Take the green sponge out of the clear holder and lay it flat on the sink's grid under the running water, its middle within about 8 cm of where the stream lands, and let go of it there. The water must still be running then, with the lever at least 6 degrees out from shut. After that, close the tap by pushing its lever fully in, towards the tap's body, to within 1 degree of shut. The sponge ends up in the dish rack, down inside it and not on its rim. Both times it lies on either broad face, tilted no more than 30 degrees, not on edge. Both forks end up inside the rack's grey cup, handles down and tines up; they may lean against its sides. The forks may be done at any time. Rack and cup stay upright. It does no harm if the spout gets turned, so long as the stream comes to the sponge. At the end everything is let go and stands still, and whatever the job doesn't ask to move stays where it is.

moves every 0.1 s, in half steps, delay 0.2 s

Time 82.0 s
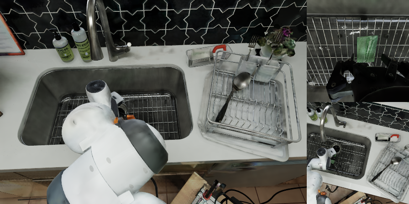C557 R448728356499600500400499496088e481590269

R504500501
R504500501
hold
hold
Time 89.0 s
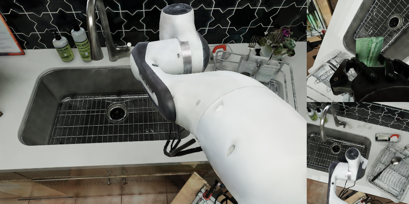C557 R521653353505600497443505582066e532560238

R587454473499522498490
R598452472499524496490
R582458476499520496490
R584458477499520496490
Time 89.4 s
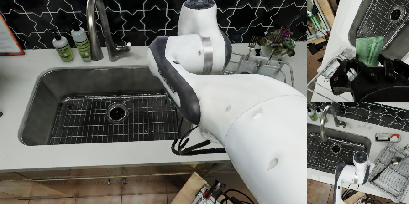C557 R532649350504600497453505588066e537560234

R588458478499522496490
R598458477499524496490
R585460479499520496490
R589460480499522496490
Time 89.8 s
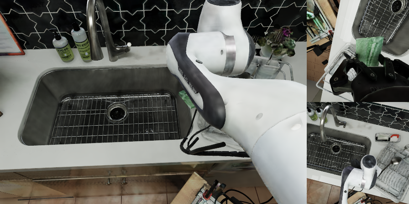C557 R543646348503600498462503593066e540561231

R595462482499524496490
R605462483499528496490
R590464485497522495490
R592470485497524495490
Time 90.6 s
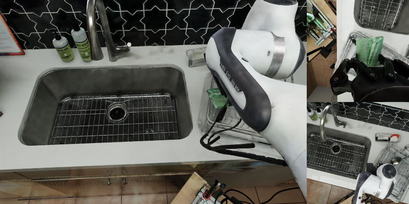C557 R567643344501600499485501599066e544561228

R590502505499528496490
R599510512499530496490
R585508515499526496490
R584516518499524496490
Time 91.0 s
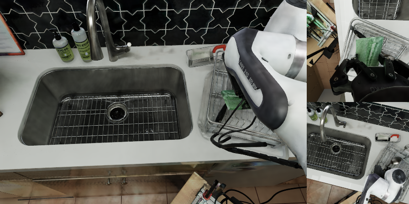C557 R579645343500600499497501600066e543561230

R583526522499524496490
R591536524499524496490
R582530520498518493490
R577538521498516493490
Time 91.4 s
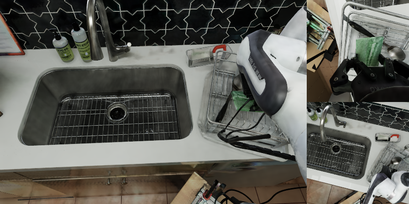C557 R588650344497600501512500599066e539561236

R570548523498514493490
R570558523498514493490
R565550519496510493490
R554548516496506493490
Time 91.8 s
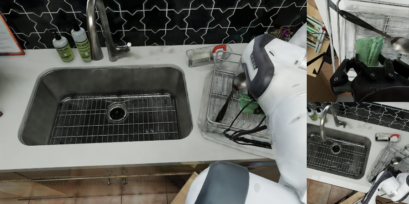C557 R596659345497600502522499598066e534563247

R537542517496502493490
R527538516497498495490
R521532514
R519528512
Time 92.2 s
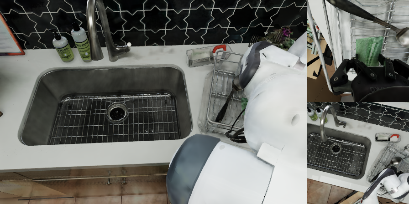C557 R601667346499600500526501596066e530565256

R518522511
R516520509
R514518510
R514518508
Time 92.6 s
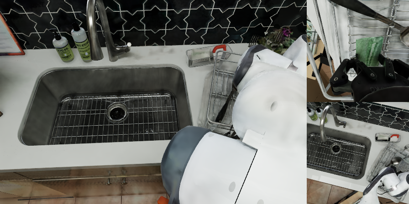C557 R602671346500600499526501596066e528567260

R512516510502496499490
R512512508
R510508509
R510502509
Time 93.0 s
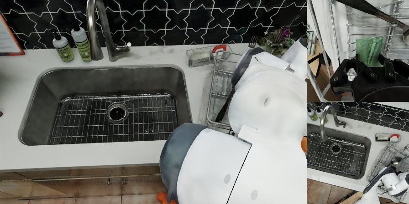C557 R602674346500600499527501596066e528568261

R510498509
R510498509
R510498509
R508498507
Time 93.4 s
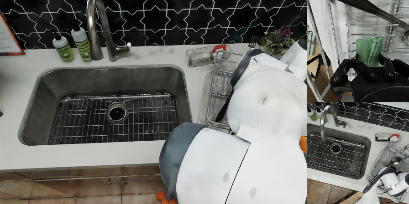C557 R602675346500600500526500596066e528568261

R508496507
R507494506
R503496505
R501498504
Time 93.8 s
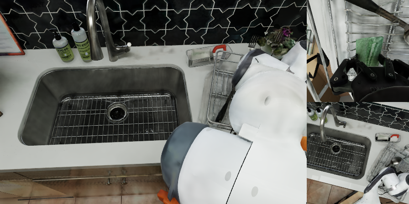C557 R603675347500600500525500597066e528568262

hold
hold
hold
R499498496
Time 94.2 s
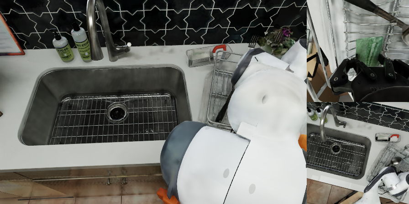C557 R604675348501600500525499597066e528569262

R499498496
R497498497498502501523
R497498497498502501523
R497498497498502501523
R498498499500502500515
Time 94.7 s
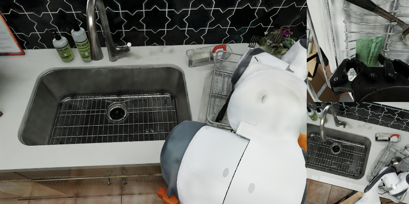C557 R604675347500600500525500597073e528569263

R499498502500500500506
hold
hold
hold
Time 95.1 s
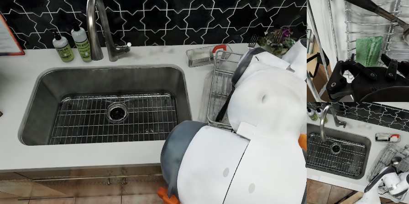C557 R604674347500600500525500597088e528569262

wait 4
R498460499
R498418499
R501380498
R500356494
R497346489
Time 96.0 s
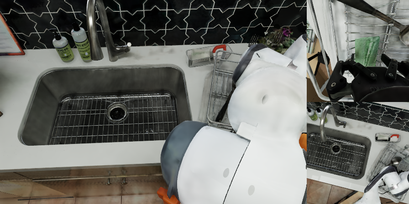C557 R604668349500600499524501597088e529568261

R498346487
R498392485
R500438485
R500478485
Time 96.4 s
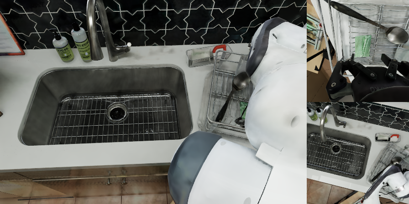C557 R603646349499600500524500597088e531565255

R502496486
R501500488
R501498490
R500500492
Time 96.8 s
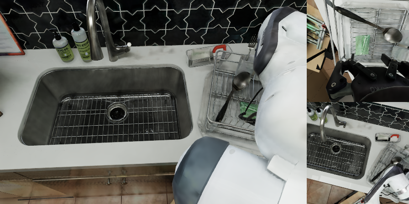C557 R604643348500600500525500597088e532564253

R498500493
R497500495
R497500497
hold
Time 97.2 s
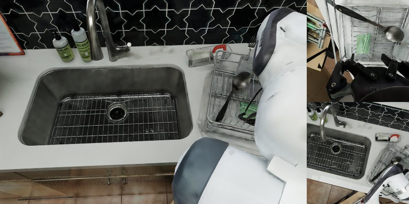C557 R604643347501600499525501597088e532564252

hold
hold
hold
R501502504
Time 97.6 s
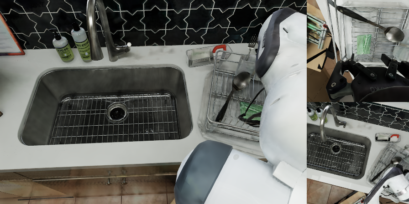C557 R603643347499600499525501597088e532564251

R503500503
R503500503
R503500503
R503500503
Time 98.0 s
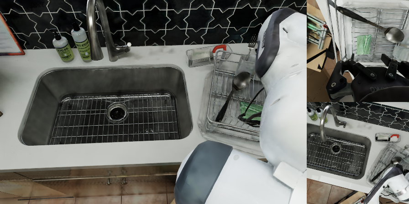C557 R603643347499600499525501597088e532564251

R503500503
R503500503
R503500503
R503500503
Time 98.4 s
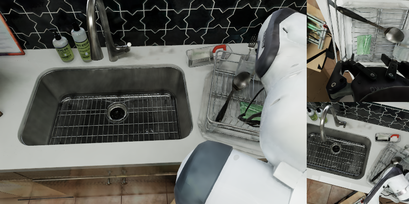C557 R603643347499600499525501597088e532564251

R503500503
hold
hold
hold
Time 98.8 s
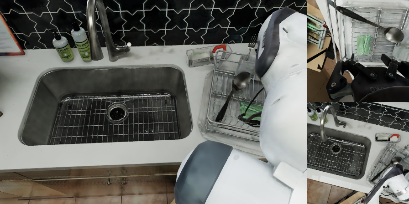C557 R603643347500600500525500597088e532564251

hold
hold
hold
hold
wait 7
done
